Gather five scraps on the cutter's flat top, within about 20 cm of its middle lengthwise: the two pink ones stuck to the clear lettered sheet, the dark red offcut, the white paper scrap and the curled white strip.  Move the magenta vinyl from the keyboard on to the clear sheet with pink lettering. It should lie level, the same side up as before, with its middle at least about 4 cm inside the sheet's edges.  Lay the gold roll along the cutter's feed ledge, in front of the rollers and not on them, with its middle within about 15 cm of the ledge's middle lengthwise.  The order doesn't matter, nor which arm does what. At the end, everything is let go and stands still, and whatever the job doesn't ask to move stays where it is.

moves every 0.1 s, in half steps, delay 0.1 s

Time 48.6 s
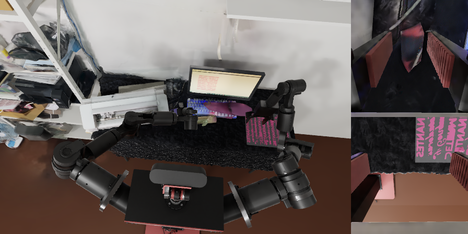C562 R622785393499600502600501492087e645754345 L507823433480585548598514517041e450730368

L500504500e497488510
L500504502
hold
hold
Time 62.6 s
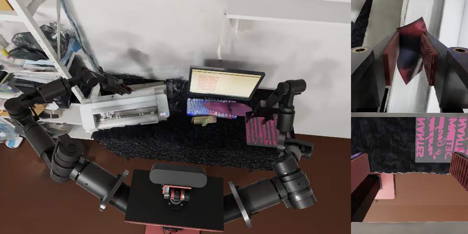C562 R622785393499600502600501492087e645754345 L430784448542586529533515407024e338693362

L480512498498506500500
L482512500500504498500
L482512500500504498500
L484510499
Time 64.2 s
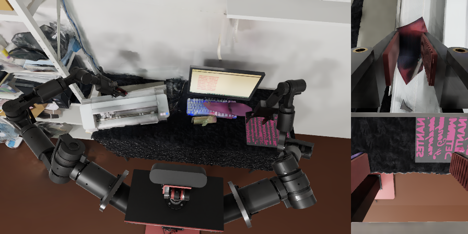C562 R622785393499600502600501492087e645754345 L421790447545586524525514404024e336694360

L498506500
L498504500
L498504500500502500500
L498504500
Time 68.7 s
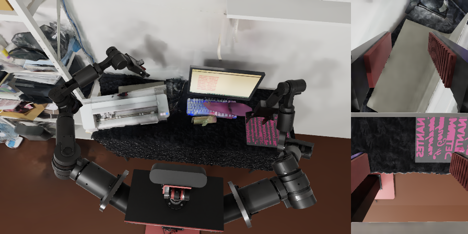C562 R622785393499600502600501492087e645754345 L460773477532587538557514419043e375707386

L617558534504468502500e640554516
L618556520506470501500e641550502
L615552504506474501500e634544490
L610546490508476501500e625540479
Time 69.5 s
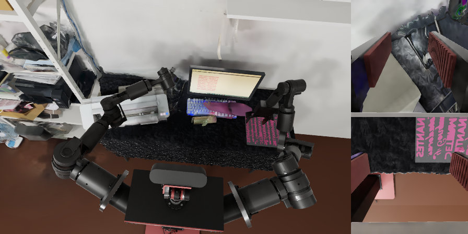C562 R622785393499600502600501492087e645754345 L503793481512582556586520452043e425725384

L531508485504494500500e531510485
L512504495e514502495
hold
hold
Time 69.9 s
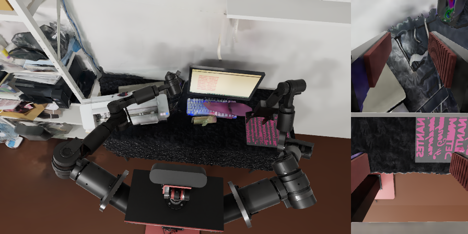C562 R622785393499600502600501492087e645754345 L507794480511581558587520455043e431726381

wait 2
L500512500
L498524502
L496528502
L498530502
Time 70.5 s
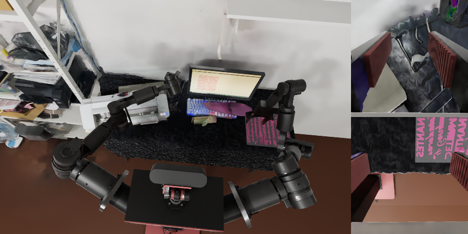C562 R622785393499600502600501492087e645754345 L506796481511581558587520456043e431727381

L498522500
L498522500
L498526502
L498528502
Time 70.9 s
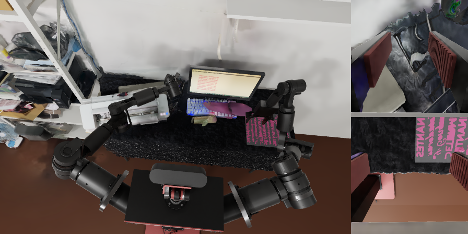C562 R622785393499600502600501492087e645754345 L506801481511581558587520456043e432729380

L498524502
L498522502
L498520502
L498520500
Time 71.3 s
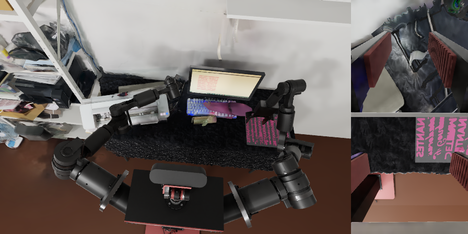C562 R622785393499600502600501492087e645754345 L506806482511581558587520456043e433730378

L498518500
L498516500
L498512500
L500508500
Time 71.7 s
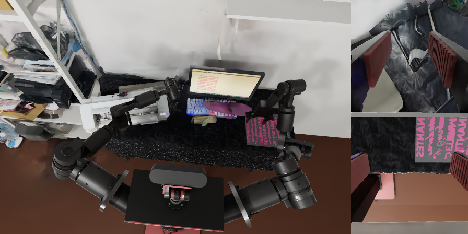C562 R622785393499600502600501492087e645754345 L505810482511581558587520456043e433731378

L500508502
L500510500
L500510500
L500510500
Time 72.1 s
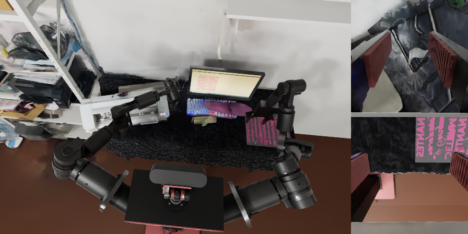C562 R622785393499600502600501492087e645754345 L505811482511581558587520456043e434732377

L498508500e494498503
L498508500e494496505
L500506500
L498504502
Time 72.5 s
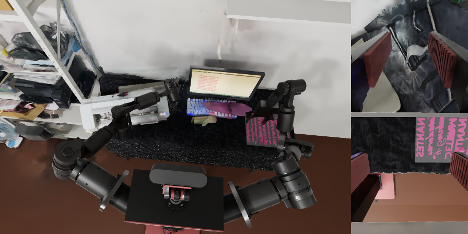C562 R622785393499600502600501492087e645754345 L505814482511581558587521455043e434732377

L500504502
L500506500
L500506500
L500506500
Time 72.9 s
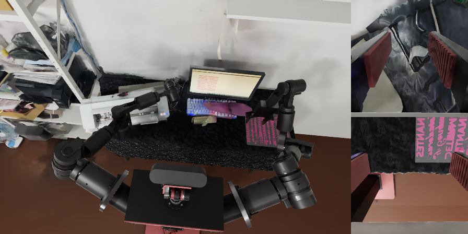C562 R622785393499600502600501492087e645754345 L505814482510581558587521456043e434732377

L498504500
L500504500
L500506500
L500506500
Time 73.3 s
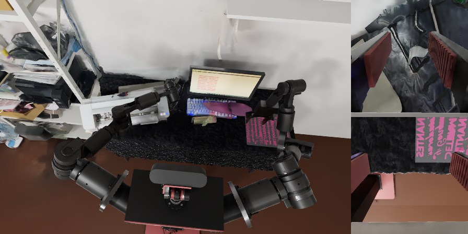C562 R622785393499600502600501492087e645754345 L505815483511581558587521456043e435732377

L500506500
L498504500
hold
hold
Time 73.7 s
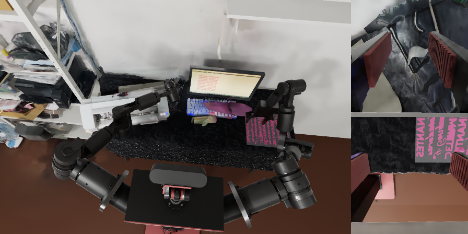C562 R622785393499600502600501492087e645754345 L505815483511580558587521455043e435732376

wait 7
L502502498500502500500
L502502496
L502502496
L502502496
L504500496
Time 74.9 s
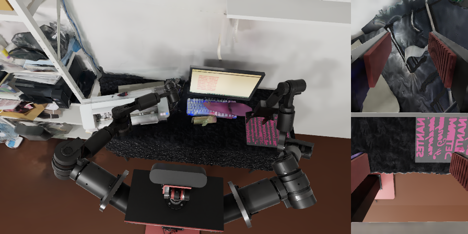C562 R622785393499600502600501492087e645754345 L506815482512580558586521454043e435732376

L502500496
L502500496
L502502496
L502502496498502500500
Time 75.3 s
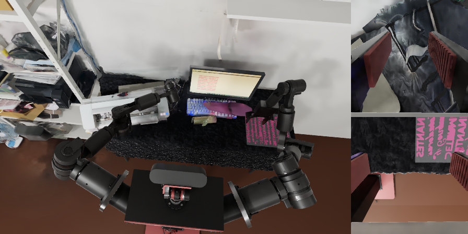C562 R622785393499600502600501492087e645754345 L506815482511580559587521455043e434733376

L502500496
L502500496
L504500496
L504500496
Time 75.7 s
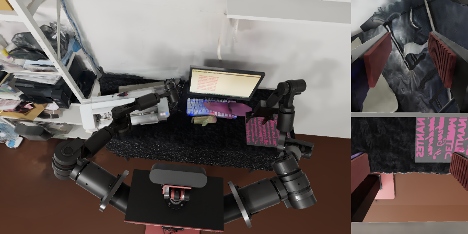C562 R622785393499600502600501492087e645754345 L506816481511581558586521454043e434733376

L502500496
L502500496
hold
L500502500
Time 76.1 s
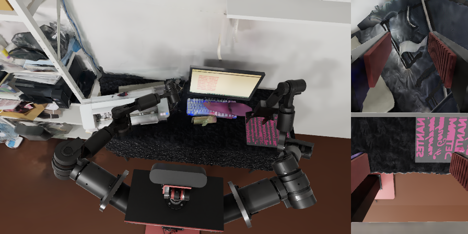C562 R622785393499600502600501492087e645754345 L507816480512581557586520454043e434733376

L500504500
L500504500
L500504502e498492504
L498504502e496492504
L500504500
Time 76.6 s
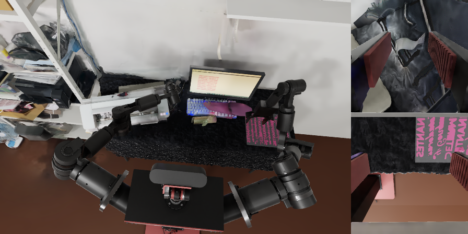C562 R622785393499600502600501492087e645754345 L508818479512581557586520453043e435733376

L498504502
hold
L498504502
L498504502
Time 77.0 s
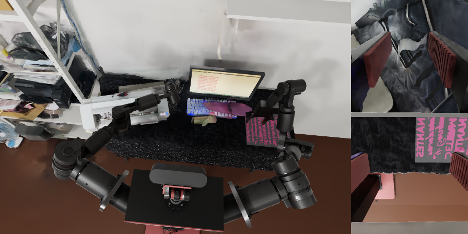C562 R622785393499600502600501492087e645754345 L507818480512581557586520454043e434732376

L500504500
L500504500
L500506500
L498506502
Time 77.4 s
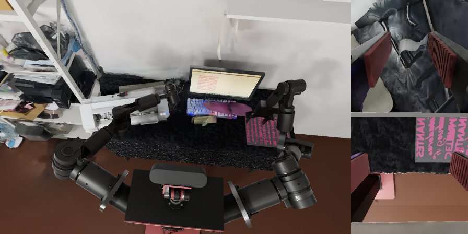C562 R622785393499600502600501492087e645754345 L507819480512581557586520454043e435732376

L498504500
L498504500
L500504500
L500504502
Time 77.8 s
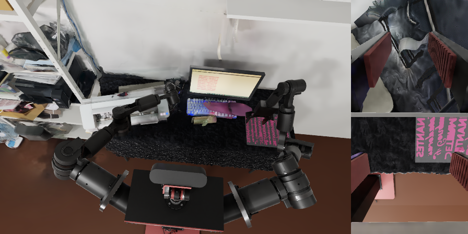C562 R622785393499600502600501492087e645754345 L506820480512581557586520454043e435733376

L500504502
L498504500
L500504500
L500504502
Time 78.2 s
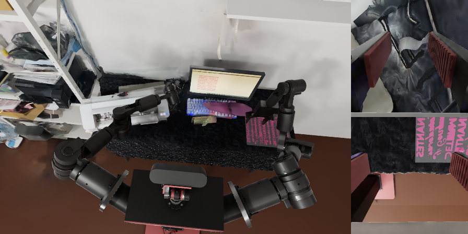C562 R622785393499600502600501492087e645754345 L506820480511581557586520454043e436733375

L498506502
L498504500
L500504500
L500504502
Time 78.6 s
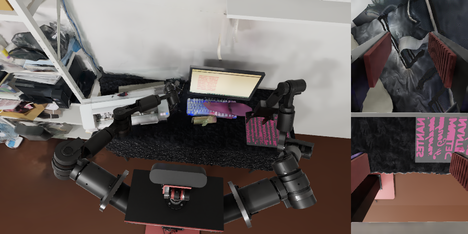C562 R622785393499600502600501492087e645754345 L506821481511581557586520454043e436733375

L500504500e498494504
L500504500e496494504
L496504504
L498504502
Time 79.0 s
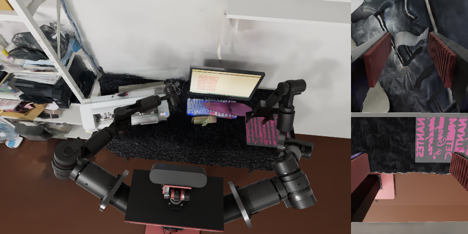C562 R622785393499600502600501492087e645754345 L506823480512581557586520454043e437733375

L498504500
L500504500
L500504502
L498504502
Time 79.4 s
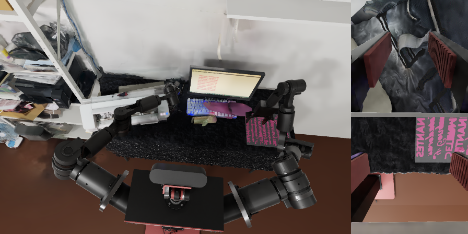C562 R622785393499600502600501492087e645754345 L506823481511581557586520454043e437733375

L500504500
L500504500
L500504500
L498504502
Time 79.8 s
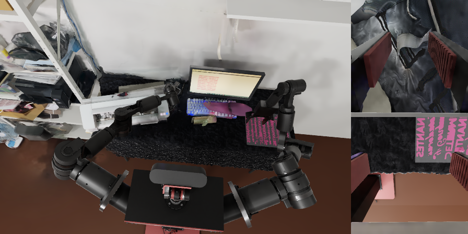C562 R622785393499600502600501492087e645754345 L506824481512581558586520454043e438733374

L498504502
L500506500
L500506500
L500504500
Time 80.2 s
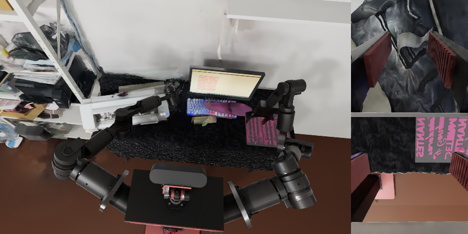C562 R622785393499600502600501492087e645754345 L505825481512581558586520454043e438733374

L498504500
L498504500
L498506502
L500504502
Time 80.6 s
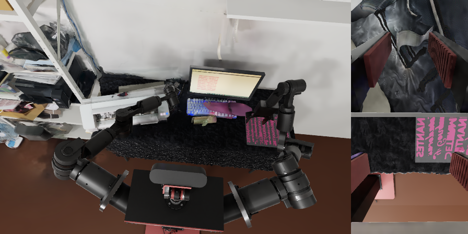C562 R622785393499600502600501492087e645754345 L505826481511581557586520454043e439734373

L502504500e500494502
L500504500
L498504502
L496504502
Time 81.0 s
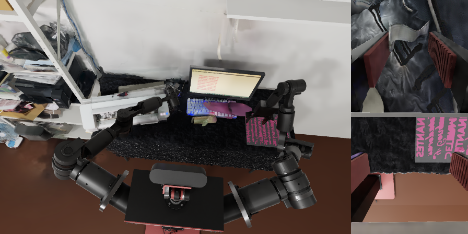C562 R622785393499600502600501492087e645754345 L505828481512581557586520454043e440733373

hold
hold
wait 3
L500500500500502500495
L500500502500502500495
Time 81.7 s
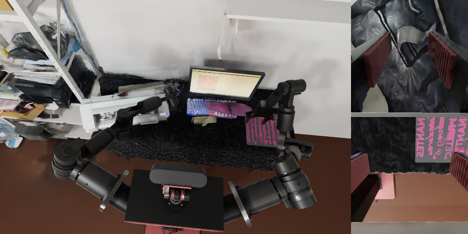C562 R622785393499600502600501492087e645754345 L505828481512581557586520454042e440733373

L500500502500500500495
L500500500500500500495
L502500500500500500495
L500500500500500500495
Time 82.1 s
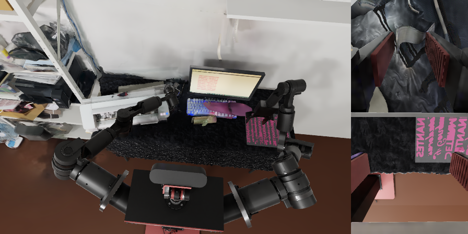C562 R622785393499600502600501492087e645754345 L505828482512581557586521453033e440733373

L500502498500500500495
L500500500500500500495
L500498502500500500495
L500500500500500500495
